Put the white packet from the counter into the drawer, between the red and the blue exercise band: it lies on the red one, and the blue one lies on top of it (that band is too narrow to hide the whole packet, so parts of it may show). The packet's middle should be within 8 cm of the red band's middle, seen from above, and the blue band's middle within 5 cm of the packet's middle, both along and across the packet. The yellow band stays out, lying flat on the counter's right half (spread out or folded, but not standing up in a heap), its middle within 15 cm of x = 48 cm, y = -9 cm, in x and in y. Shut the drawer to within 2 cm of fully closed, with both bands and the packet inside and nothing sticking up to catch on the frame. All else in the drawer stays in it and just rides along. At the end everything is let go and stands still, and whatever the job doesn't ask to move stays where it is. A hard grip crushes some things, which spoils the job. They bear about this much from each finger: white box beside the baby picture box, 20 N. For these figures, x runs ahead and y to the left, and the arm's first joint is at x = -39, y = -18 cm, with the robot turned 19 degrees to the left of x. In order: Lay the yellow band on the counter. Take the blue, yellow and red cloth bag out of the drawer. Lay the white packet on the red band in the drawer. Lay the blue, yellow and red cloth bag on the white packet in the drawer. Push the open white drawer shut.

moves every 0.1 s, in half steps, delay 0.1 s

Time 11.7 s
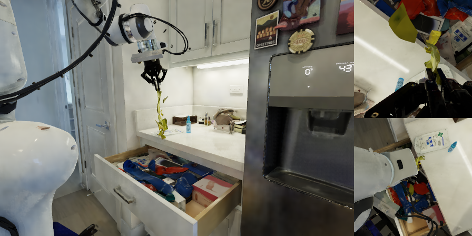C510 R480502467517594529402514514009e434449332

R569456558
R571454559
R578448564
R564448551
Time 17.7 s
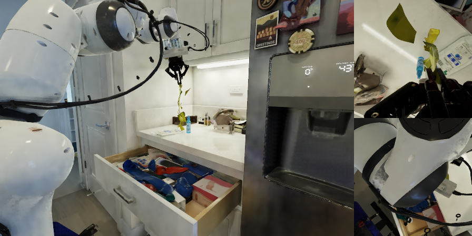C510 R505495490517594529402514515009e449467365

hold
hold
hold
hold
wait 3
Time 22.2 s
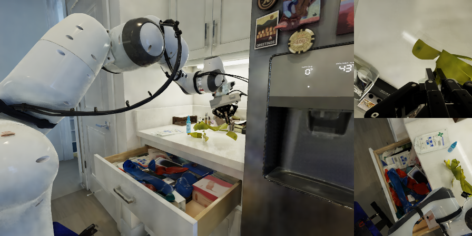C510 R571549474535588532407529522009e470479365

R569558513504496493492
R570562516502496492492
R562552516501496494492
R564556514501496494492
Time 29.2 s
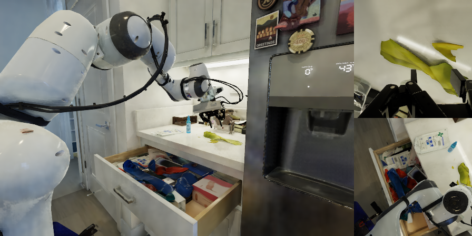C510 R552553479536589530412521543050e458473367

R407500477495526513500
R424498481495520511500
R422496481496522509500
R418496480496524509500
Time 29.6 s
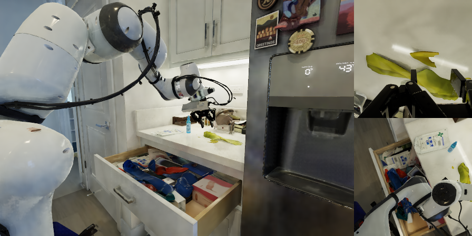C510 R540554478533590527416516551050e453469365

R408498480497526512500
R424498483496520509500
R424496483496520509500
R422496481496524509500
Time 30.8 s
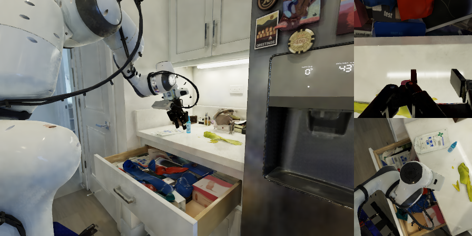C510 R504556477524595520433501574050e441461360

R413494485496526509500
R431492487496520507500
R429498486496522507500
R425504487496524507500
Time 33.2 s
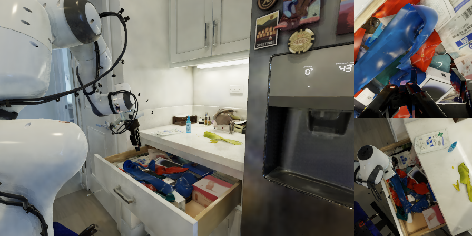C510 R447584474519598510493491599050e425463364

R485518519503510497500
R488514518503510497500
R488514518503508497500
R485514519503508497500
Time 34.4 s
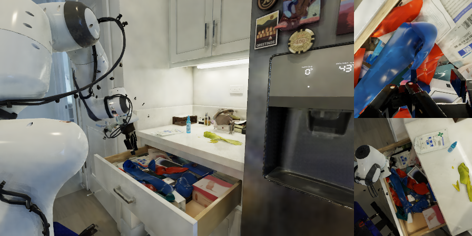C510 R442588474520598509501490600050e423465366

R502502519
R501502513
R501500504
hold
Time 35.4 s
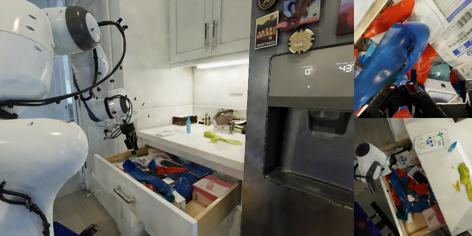C510 R442589477521597510501490599050e422467368

R501496496
R501496496
R498496498
R498496498
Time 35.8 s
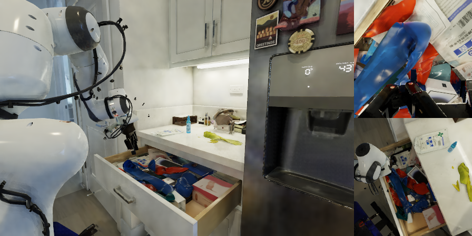C510 R443589477522597509501490600050e422467368

R504520501
R509544504
R515568507
R516582510
R515582518
R510562521
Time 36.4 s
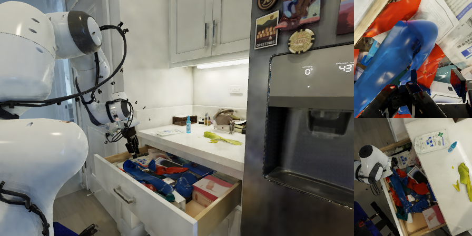C510 R445597475523597507502492600050e422469371

R505552524505498503500
R503544525505498503500
R501540523507498506500
R499538522505498505500
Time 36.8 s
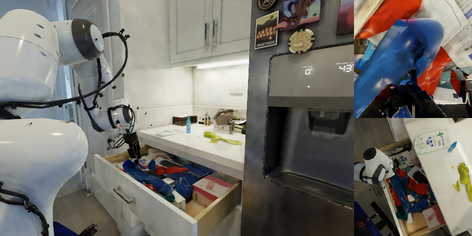C510 R447602476523597507502492600050e422472374

R498536520505500505500
R498534520505498505500
R495534521507498506500
R496536520507498506500
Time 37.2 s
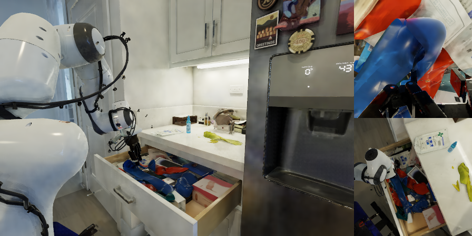C510 R447605477524597507502492600050e422474376

R496534520505498505500
R496530518505500505500
R494524519505500505500
R494518519505500505460
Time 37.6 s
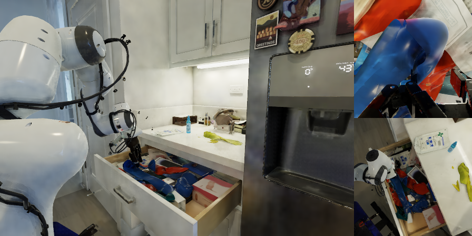C510 R448607477524597507501492600050e422475377

R492516517507500506460
R492516517505500507460
R493516515505500507463
R495516511505498505473
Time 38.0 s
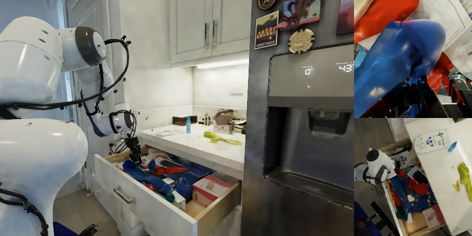C510 R447608478522597508503491600017e422476377

R498512508503496503483
R499506504502496502492
R500502502500498500492
R500500500500498500492
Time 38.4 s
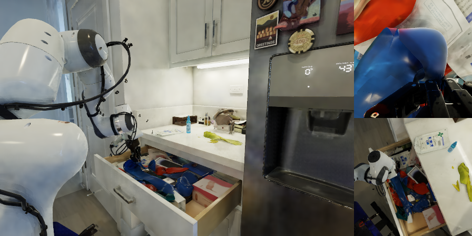C510 R447609479521597510502490599008e422477378

hold
hold
hold
hold
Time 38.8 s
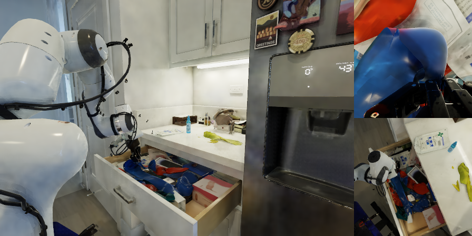C510 R447609479521597510501490599008e423476378

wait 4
R503476497
R508452493
R512420490
R518392483
R523374472
R525368460
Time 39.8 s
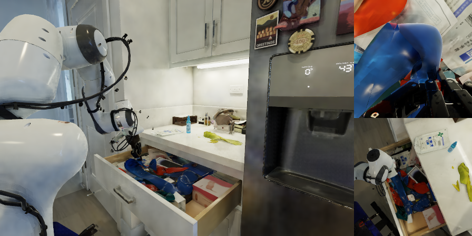C510 R449599481521597512501487599008e424473374

R531366445
R536368430494500499492
R546366412494500499492
R553364399494502499492
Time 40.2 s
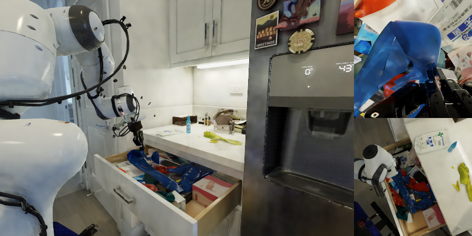C510 R453581478521597512501487599008e426464365

R540400411494502499492
R539398406494500499492
R542396401494500499492
R550382394494500499492
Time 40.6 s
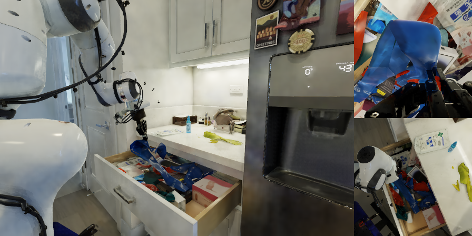C510 R460566470521597512502488599008e429457353

R557370390
R541402409
R545404408
R552406405
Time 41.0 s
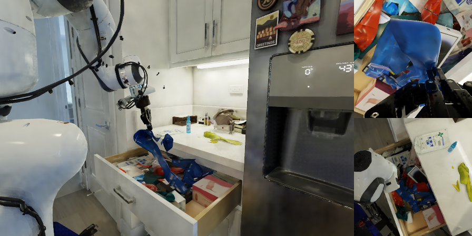C510 R468550460521597512502488599008e433451340

R569398401
R580388397
R585384394
R586384396
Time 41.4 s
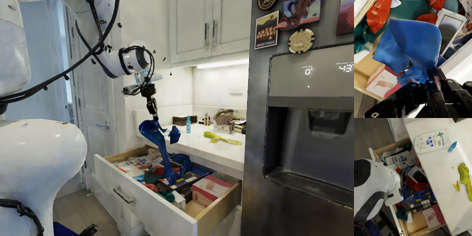C510 R479535450521597511502488599008e436449329

R586386398
R585386402
R590388407
R594390410
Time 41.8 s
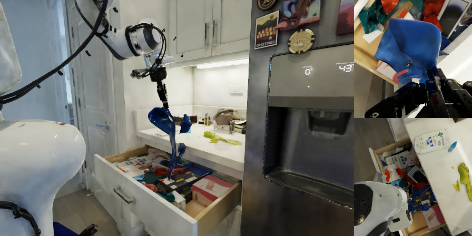C510 R492519438520597512502488599008e438448318

R591408422494502499492
R589426432494502499492
R585442441494502499492
R561462456494502499492
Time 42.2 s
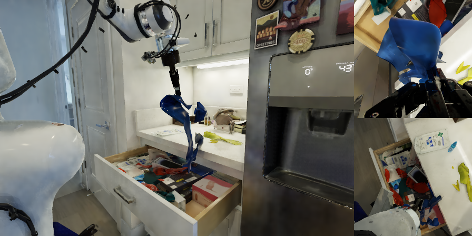C510 R506507430521597512501487599008e439448313

R560466458494504499492
R564466459494504501492
R577462456494502501492
R565470463494502501492
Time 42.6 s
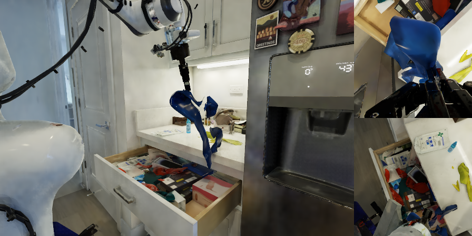C510 R515503425522597512501487599008e440448314

R569476474494502501492
R575482484493504503492
R589484487493504503492
R572486489493504503492
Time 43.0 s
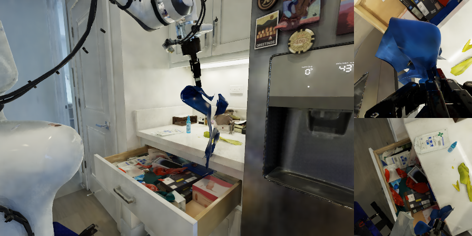C510 R526500422522597513501487599008e441448317

R567496503494504501492
R557504513494504501492
R555508518494502501492
R553508518494502501492
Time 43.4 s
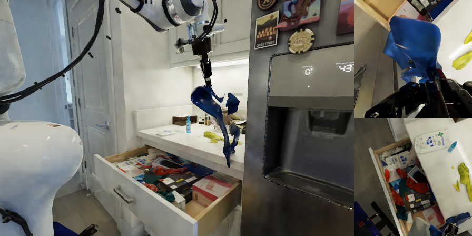C510 R534501424521597512501487599008e442449325

R550506515494504501492
R541500509
R534496505
R528494502
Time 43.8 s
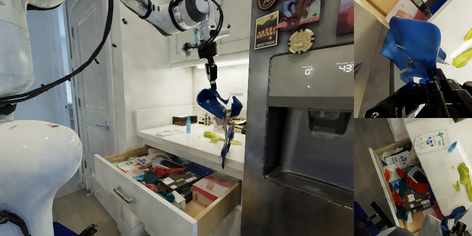C510 R539503427521597511502489599008e444450332

R525494499
R525496499
R525496499
R525498499
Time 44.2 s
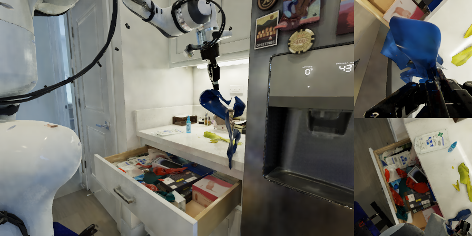C510 R542504429521597511502489599008e444451335

R519496496
R514496493
R510494490
R506494489
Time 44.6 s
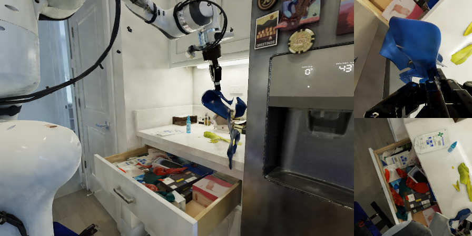C510 R543504430522597510502489599008e445452337

R506494489
R505494487
R505494489
R502494492
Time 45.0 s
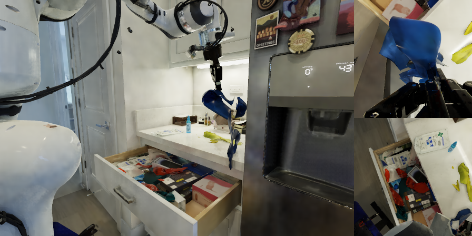C510 R544504429521597510503490599008e445452338

R499496496
hold
hold
hold
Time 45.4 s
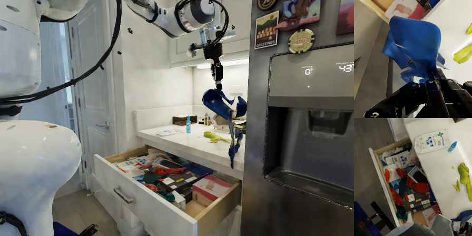C510 R544503428521597509503490599008e445452338

hold
hold
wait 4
R484512515
R471526530
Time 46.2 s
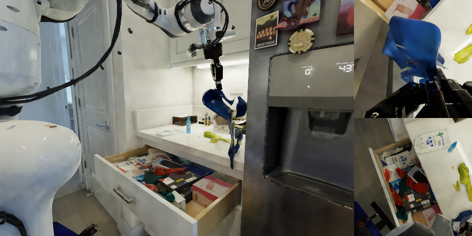C510 R544503428521597509503490599008e445452339

R454540549
R445552562
R447556562
R449556564
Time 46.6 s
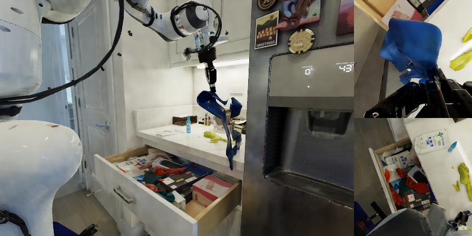C510 R537508436520598508501492600008e444453341

R451556565505504497492
R448554566505504497492
R461544549505504497492
R461548549504504499492
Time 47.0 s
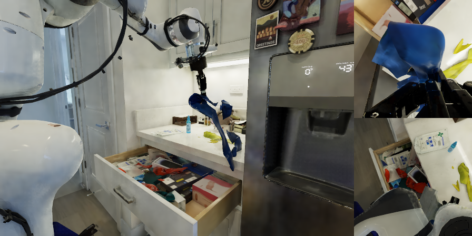C510 R529514445520598508501492600008e443454345

R462550553504504499492
R455554564505504497492
R464544553505504497492
R463548557505504497492
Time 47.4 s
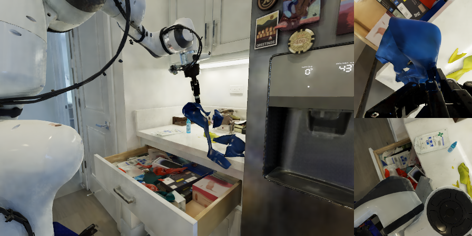C510 R523520453520598507501492600008e442455348

R464552560506504499492
R461558565506504499492
R469548555506504499492
R471552557507506497492
